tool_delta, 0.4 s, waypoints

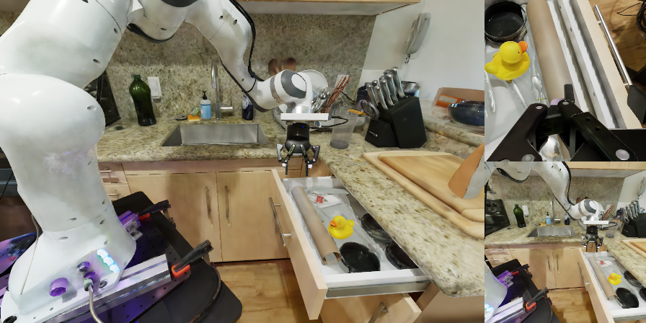R 177 326 540, -9 78 -62, -97 6 22, 59. Camera 346, 0 46 89, 100 0 0

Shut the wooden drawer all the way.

R545559527490478558501
